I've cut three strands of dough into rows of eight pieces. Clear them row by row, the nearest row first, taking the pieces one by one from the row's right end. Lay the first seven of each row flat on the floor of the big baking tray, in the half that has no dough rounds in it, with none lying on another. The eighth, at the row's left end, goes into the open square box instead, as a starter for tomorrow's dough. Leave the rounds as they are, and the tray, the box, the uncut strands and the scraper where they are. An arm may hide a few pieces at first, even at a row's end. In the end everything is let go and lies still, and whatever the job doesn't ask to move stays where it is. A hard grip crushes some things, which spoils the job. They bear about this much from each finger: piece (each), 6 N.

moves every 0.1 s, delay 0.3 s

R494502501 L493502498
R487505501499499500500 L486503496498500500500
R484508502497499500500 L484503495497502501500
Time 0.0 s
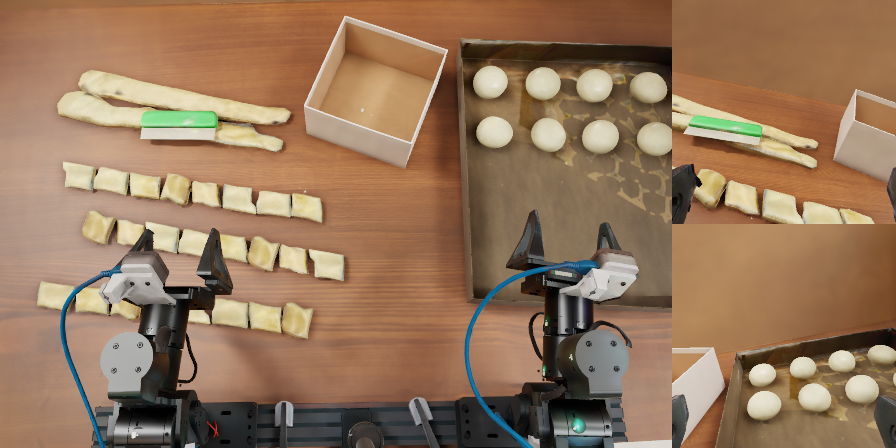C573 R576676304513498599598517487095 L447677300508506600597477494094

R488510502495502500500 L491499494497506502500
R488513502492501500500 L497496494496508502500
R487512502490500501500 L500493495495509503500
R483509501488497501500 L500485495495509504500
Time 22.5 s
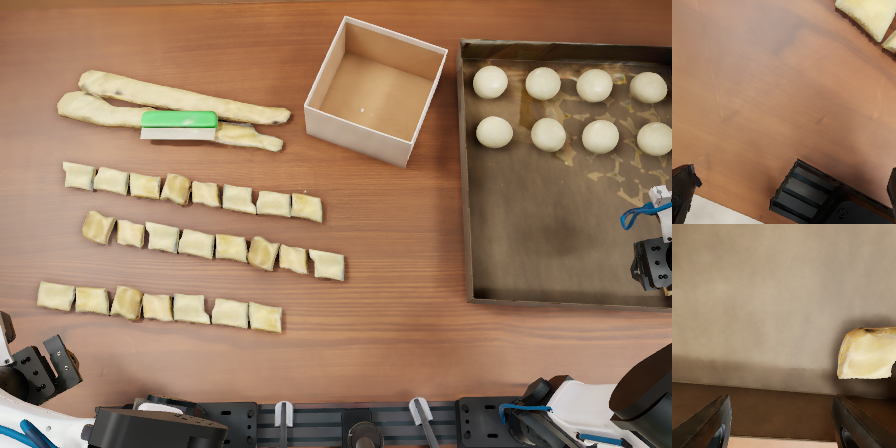C573 R616705291505600508600494507052 L398694257492598518587498550094

R454501488498491501500
R455502488497491501500
R455503487497491501500
R456502487498491501500
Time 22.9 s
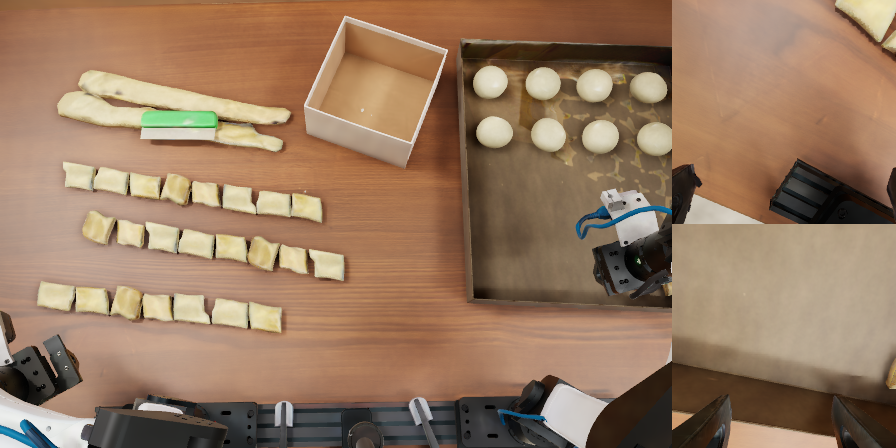C573 R601704291504600509598494520052 L398694257492598518587498550094

R457502486498491500500
R457502487498491500500
R458503486497491500500
R459504486497491500500
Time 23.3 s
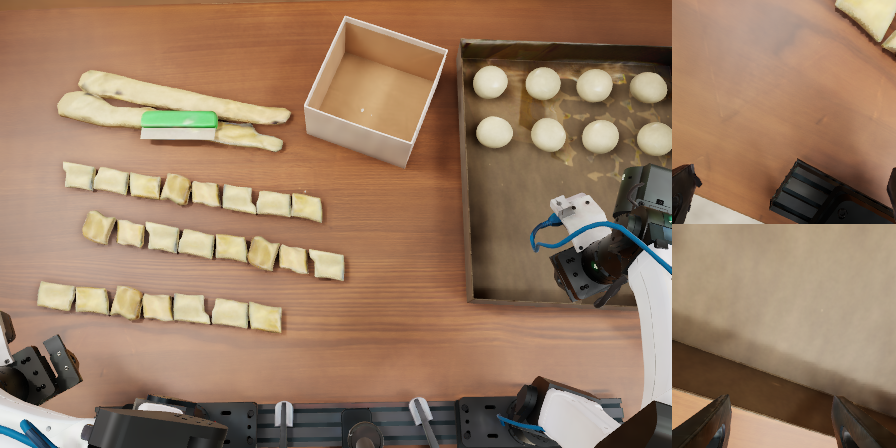C573 R586704290502600508594495534052 L398694257492598518587498550094

R460504485497491500500
R461504485497491500500
R461503485498491500500
R462503486498491499500
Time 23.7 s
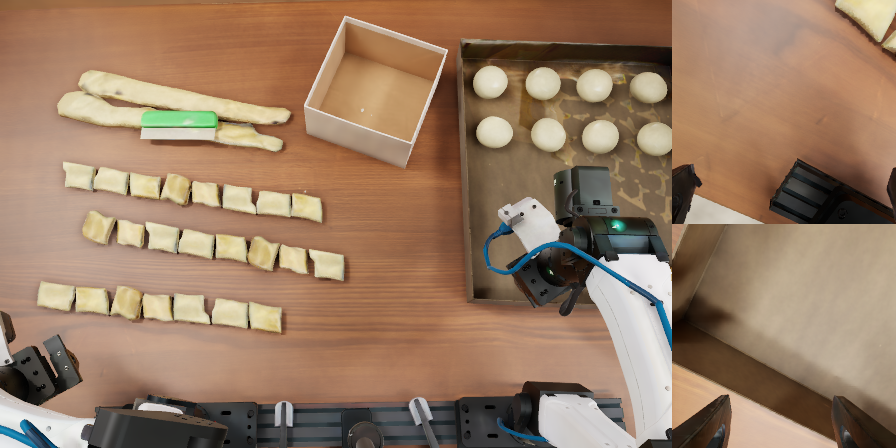C573 R571703290500600508587496549052 L398694257492598518587498550094

R463504486497492499500
R463504488497492499500
R463503491498492499500
R462501495499491500500
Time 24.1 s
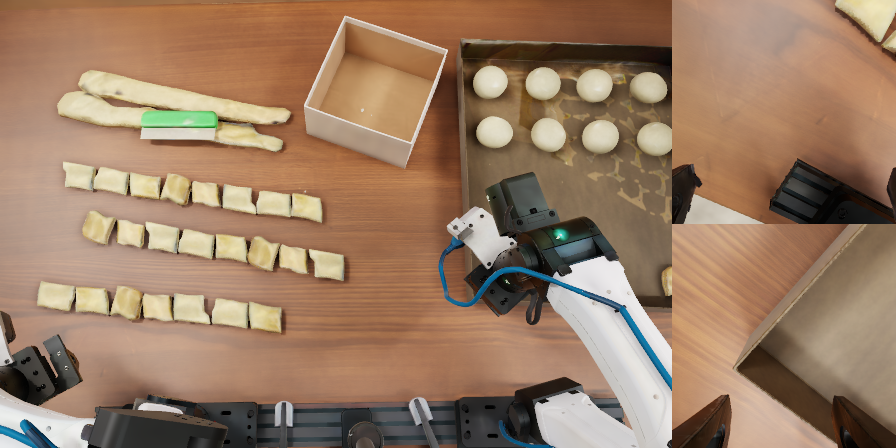C573 R556704288498600507578497562052 L398694257492598518587498550094

R461501497500491500500
R459503499501490500500
R459504498501490501500
R459504498501491501500
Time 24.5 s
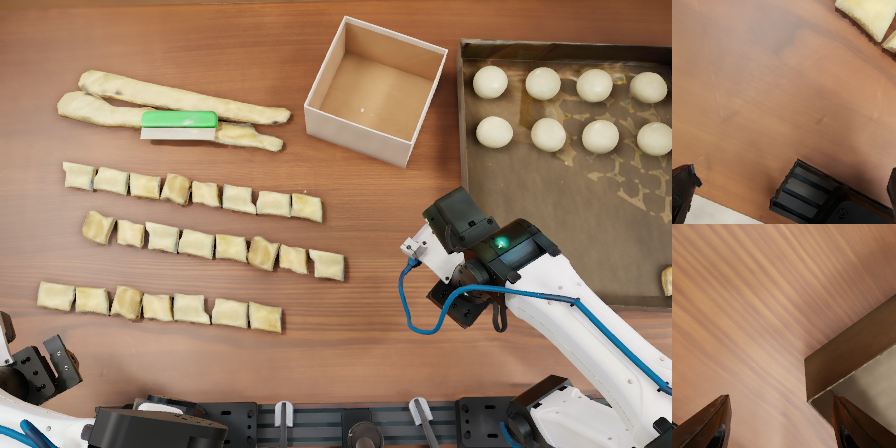C573 R543706284499600502568500573052 L398694257492598518587498550094

R460504498500491501500
R459504498500491500500
R459505497500490500511
R458505497501490501511
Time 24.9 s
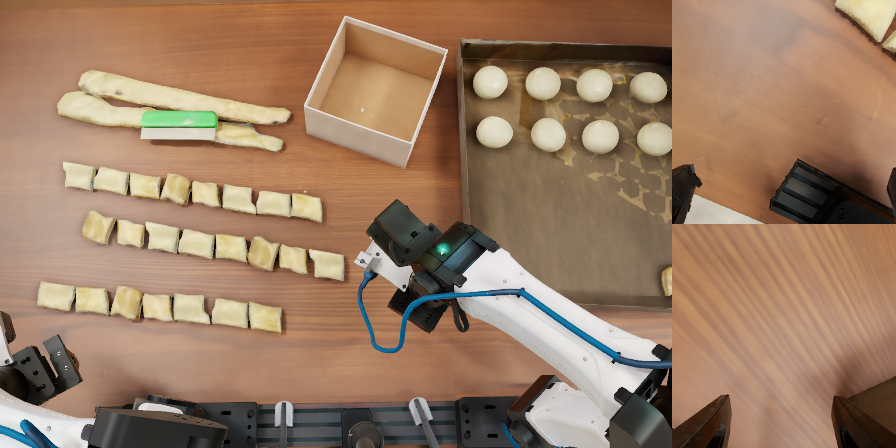C573 R529708284499600501557500582052 L398694257492598518587498550094

R459505497501491501505
R459505497500491501500
R458505497500491501500
R458505497500491501500
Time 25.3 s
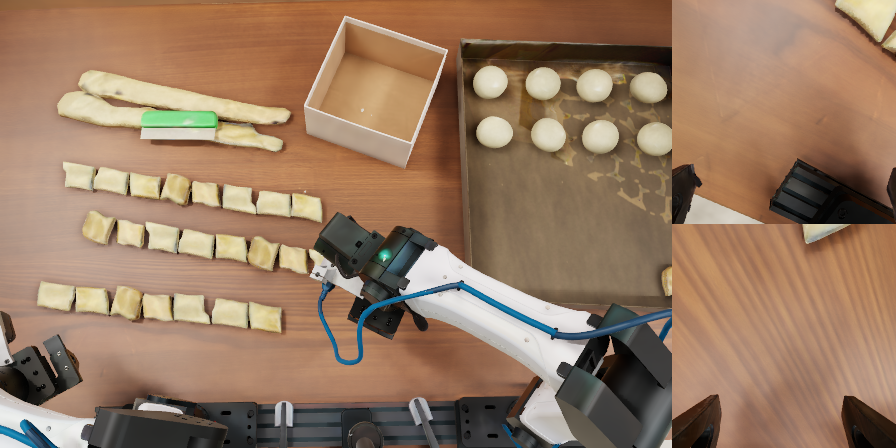C573 R516711283500600500546500589062 L398694257492598518587498550094

R457505496500491501500
R458505496500492501500
R458506495500492501500
R460506494499493500500
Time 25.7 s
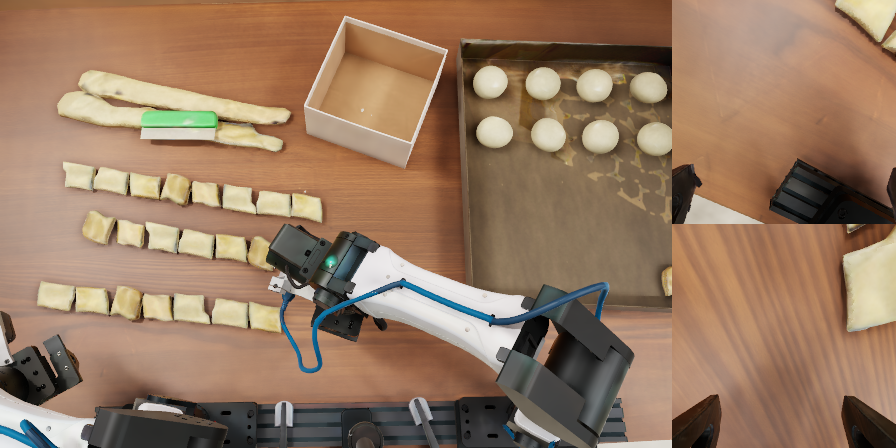C573 R502713283500600500536500593062 L398694257492598518587498550094

R462506494499494500500
R467505494499495500500
R475504494499496499500
R480503494
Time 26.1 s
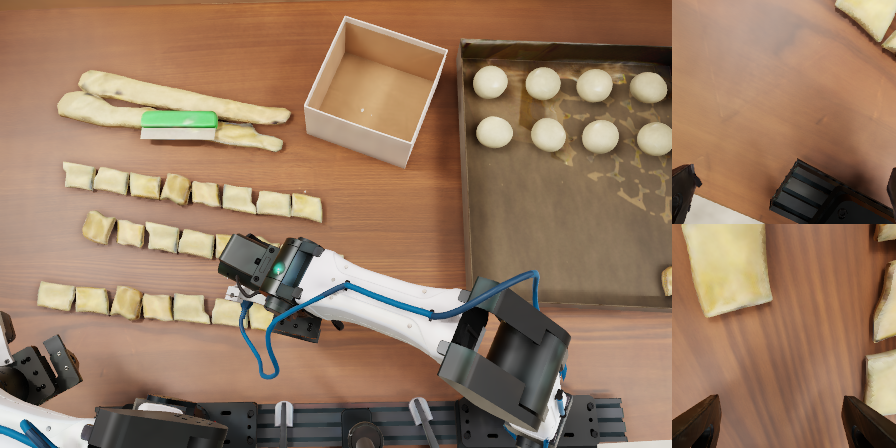C573 R487716283499600500528500596062 L398694257492598518587498550094

R483502494
R486502495
R489501495
R492501495
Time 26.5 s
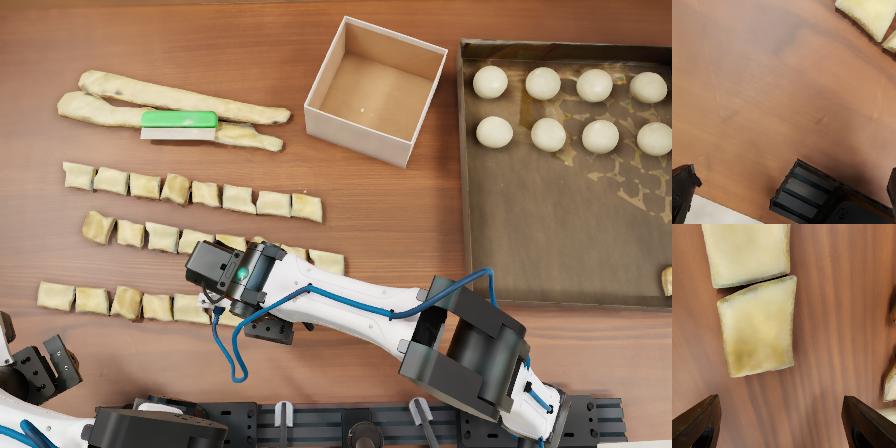C573 R478718282499600500524500597062 L398694257492598518587498550094

R493501495
R493501495
R492502495
R492502495
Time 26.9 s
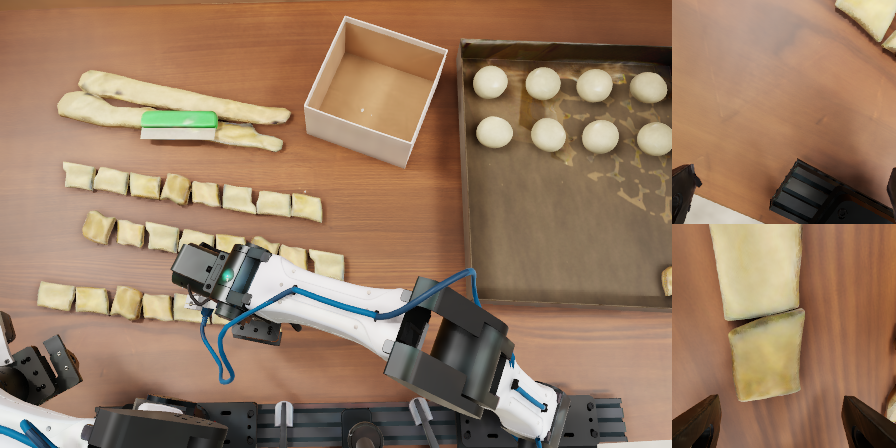C573 R474718282499600500523500597062 L398694257492598518587498550094

R495501495
R499501495
R500500495
R500500495
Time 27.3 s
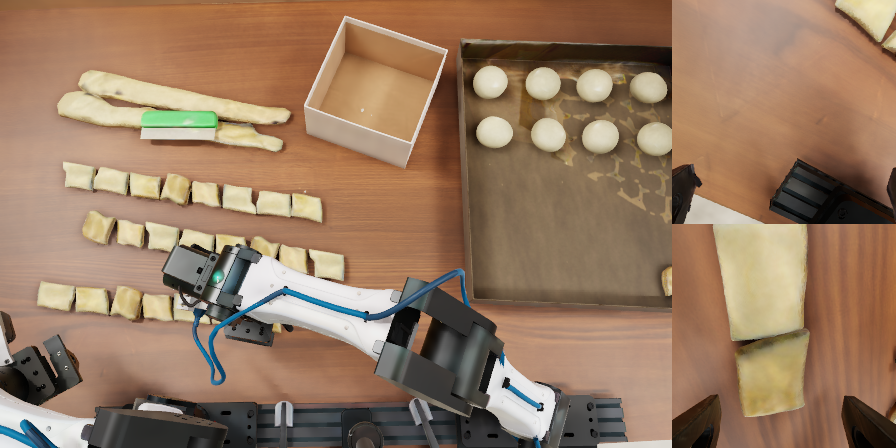C573 R471719282499600500523500597062 L398694257492598518587498550094

R500500495
R501500496
R500500497
R500500498
hold
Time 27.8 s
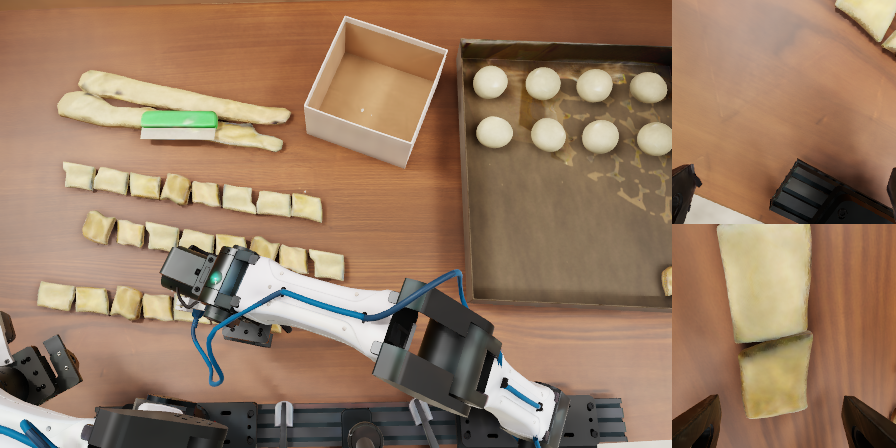C573 R471719281499600500523500597062 L398694257492598518587498550094

hold
hold
hold
R504511497499500499500
